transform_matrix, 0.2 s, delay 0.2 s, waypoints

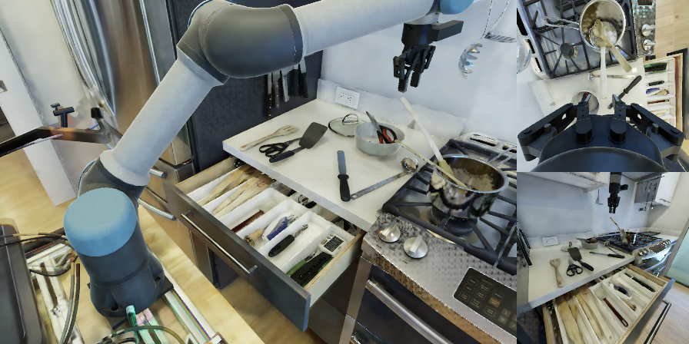R 795 -184 323, 9 -4 -100, -97 21 -9, 42. Camera -70 -500 618, 56 60 -58, 72 -69 -2
matrix: -0.213 -0.973 0.086 0.795 -0.977 0.211 -0.035 -0.184 0.016 -0.091 -0.996 0.323; gripper: 0.042

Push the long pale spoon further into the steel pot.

matrix: -0.218 -0.972 0.090 0.796 -0.976 0.215 -0.035 -0.198 0.014 -0.095 -0.995 0.303; gripper: 0.041
